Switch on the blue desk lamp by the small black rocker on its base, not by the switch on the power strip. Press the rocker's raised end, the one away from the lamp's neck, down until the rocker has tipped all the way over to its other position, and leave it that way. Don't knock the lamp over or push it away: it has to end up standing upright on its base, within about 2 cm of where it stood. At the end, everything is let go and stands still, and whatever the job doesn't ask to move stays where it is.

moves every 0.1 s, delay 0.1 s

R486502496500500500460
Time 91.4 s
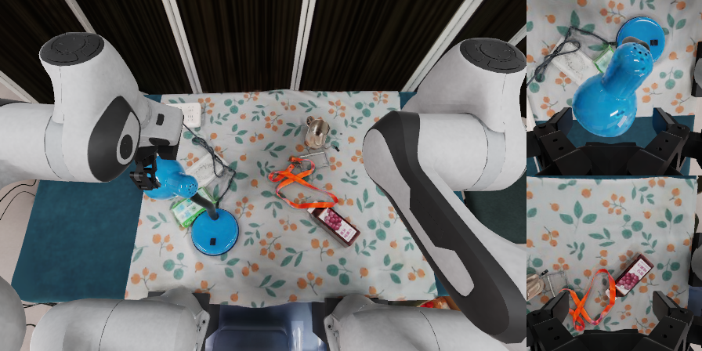C568 R566646312501600498501498400085e564559195 L442647315497600497495497400085e439559198

R471503492500500500460
R472503492500500500460
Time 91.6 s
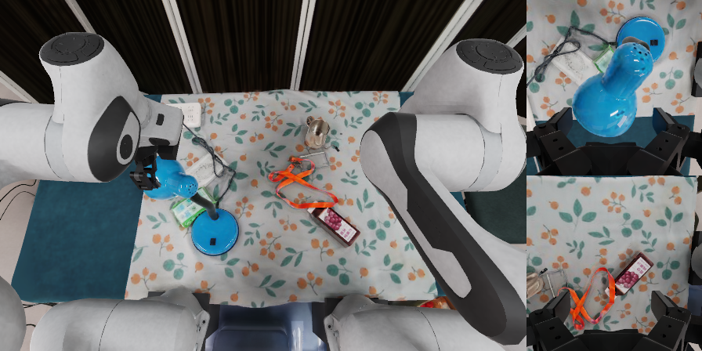C568 R560647311501600498501498400073e564559194 L442647315497600497495497400085e439559198

R475503492500500500460
R475506492500501501460
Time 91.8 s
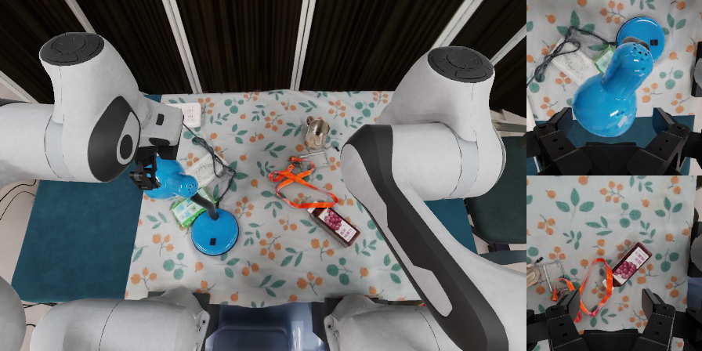C568 R556647309501600498501498400054e564560193 L442647315497600497495497400085e439559198

R464508489500500500460
R475505492501500500460
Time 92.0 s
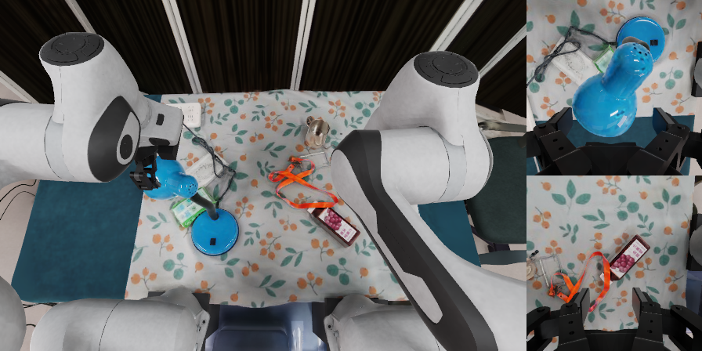C568 R548649307501600498501498400035e565560192 L442647315497600497495497400085e439559198

R478505494500500500465
R474508493500501500474
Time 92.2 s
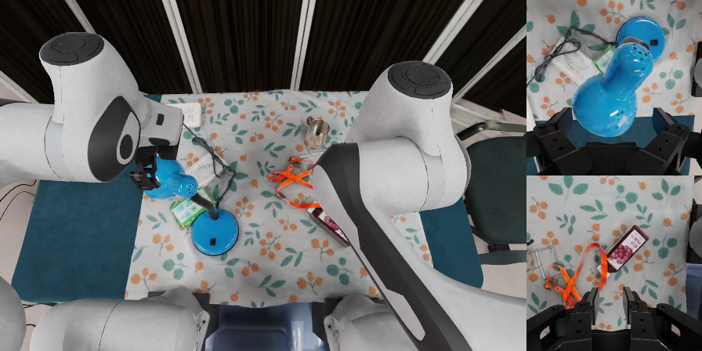C568 R545649306501600498501498400017e565561191 L442647315497600497495497400085e439559198

R464511490500500500484
R475508493500500500493
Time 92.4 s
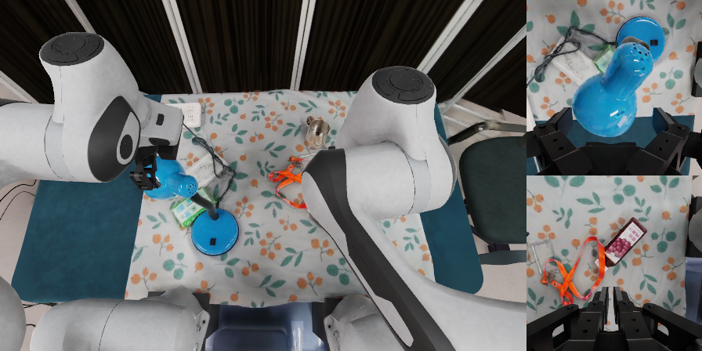C568 R537652303501600498501498400001e566561191 L442647315497600497495497400085e439559198

R479508495
R474510494
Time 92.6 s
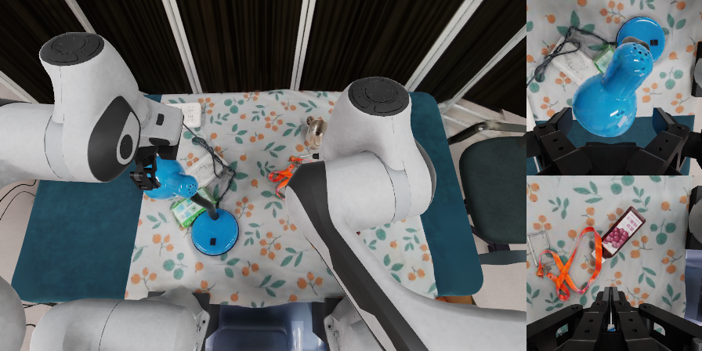C568 R534653302501600498501498400001e566560192 L442647315497600497495497400085e439559198

R464513491
R476508494
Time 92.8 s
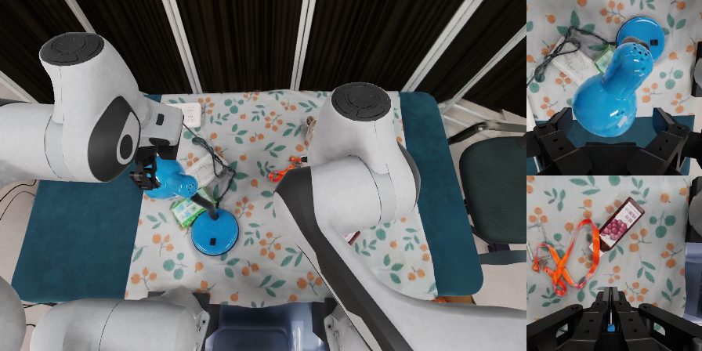C568 R526656300501600498501498400001e566560193 L442647315497600497495497400085e439559198

R479509495502500502499
R474512494503500503499
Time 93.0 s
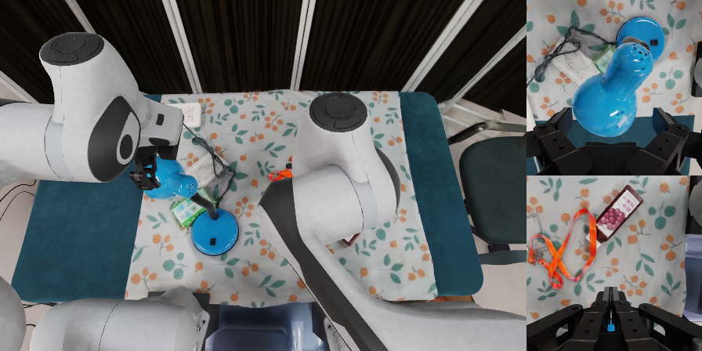C568 R523657300500600499501499400001e566559194 L442647315497600497495497400085e439559198

R465516489503500503499
R477511493
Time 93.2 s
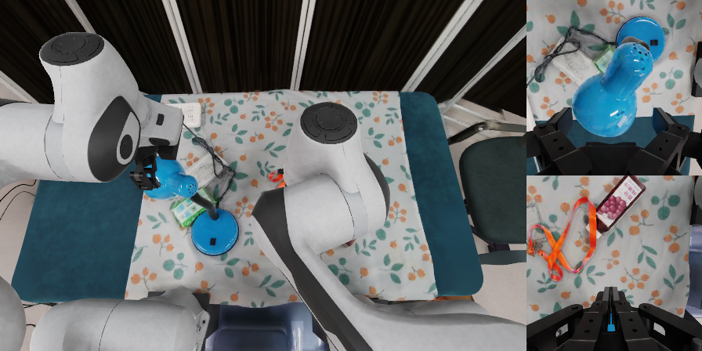C568 R515660297499600501501501400001e566559194 L442647315497600497495497400085e439559198

R479510496502500503499
R474513495504500504499
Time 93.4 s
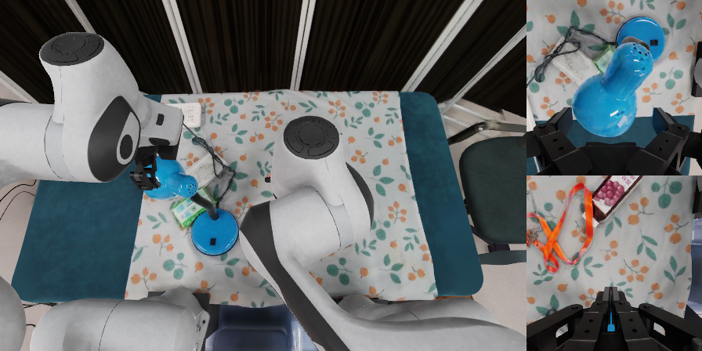C568 R512661297497600502501502400001e566559195 L442647315497600497495497400085e439559198

R466518490505499504499
R478513492503500503499
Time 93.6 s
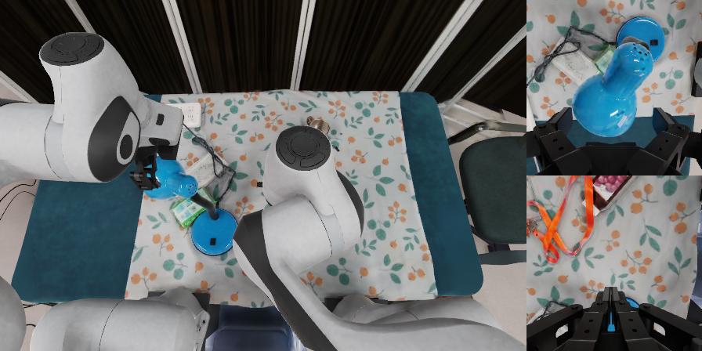C568 R505665295494600506502506400001e566558196 L442647315497600497495497400085e439559198

R480511495503500503499
R475514495504500504499
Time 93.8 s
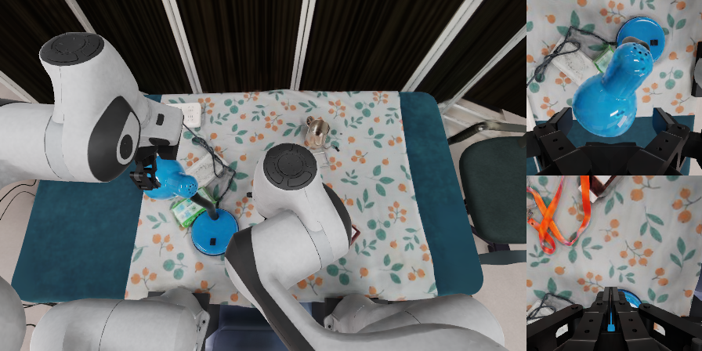C568 R502667294492599508502508400001e566558198 L442647315497600497495497400085e439559198

R466520490505500505499
R478514493503500503499
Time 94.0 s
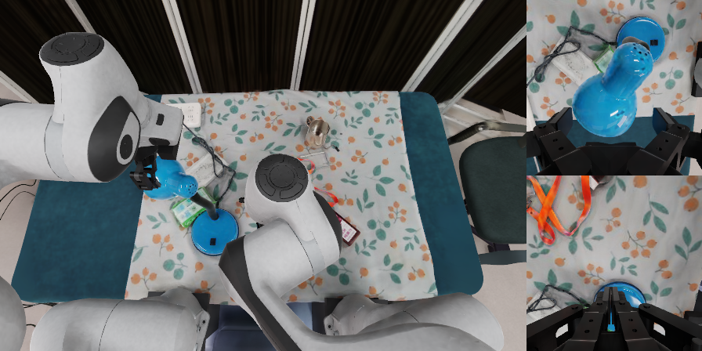C568 R494671292489599512502512401001e565557200 L442647315497600497495497400085e439559198

R481512496503500503499
R475515495503500504499
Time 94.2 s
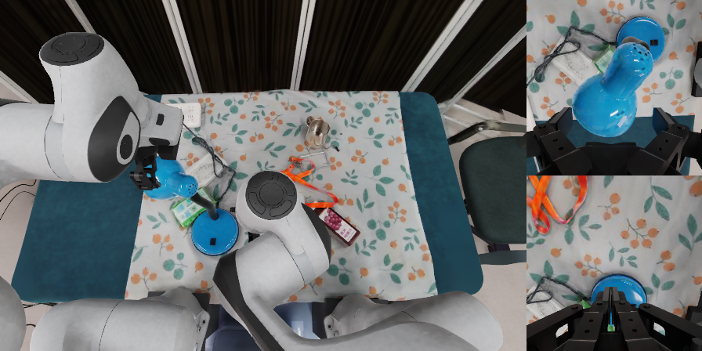C568 R491673291487598514502514401001e563556203 L442647315497600497495497400085e439559198

R468522491504500505499
R479516493503500503499
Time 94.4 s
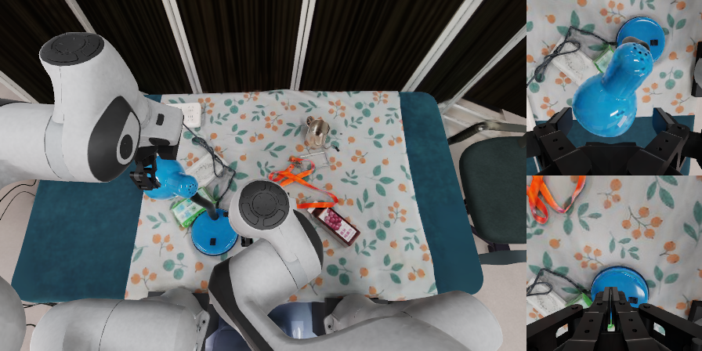C568 R484677289484597516501517401001e561554207 L442647315497600497495497400085e439559198

R481513496504500503499
R477516495504500504499
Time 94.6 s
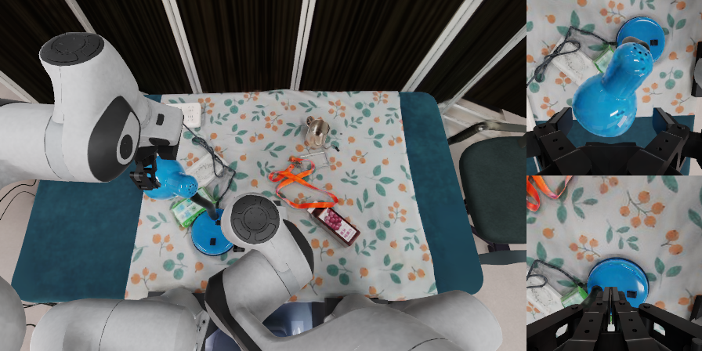C568 R481679289482597519501519402001e558554211 L442647315497600497495497400085e439559198

R470524492504499505499
R481517496503500503499
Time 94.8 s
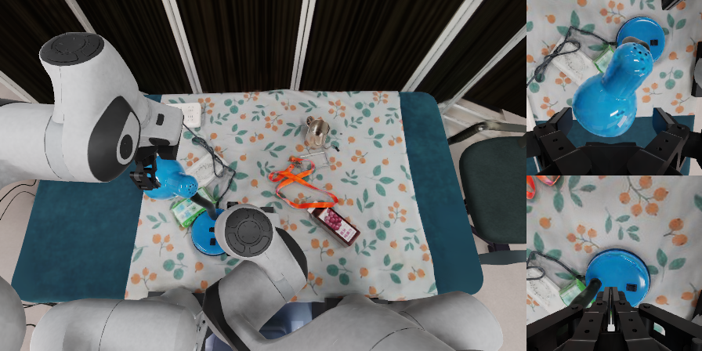C568 R475684286478595522501522403001e554553216 L442647315497600497495497400085e439559198

R482515498503500503499e477501520
R480518496504500503499
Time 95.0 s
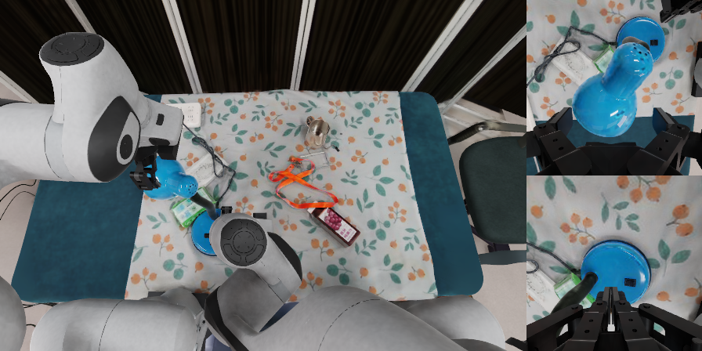C568 R472687286477594524501525403001e549553221 L442647315497600497495497400085e439559198

R476522493504500504499
R481519497503500503499
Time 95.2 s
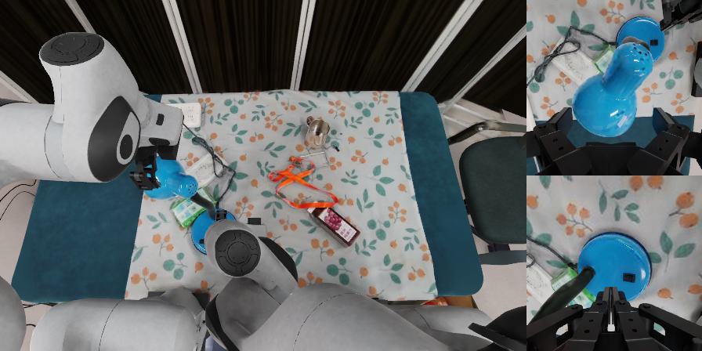C568 R468691285475593526500527404001e544554224 L442647315497600497495497400085e439559198

R485512496502500502499e479506508
R485513493502500503499e477507505
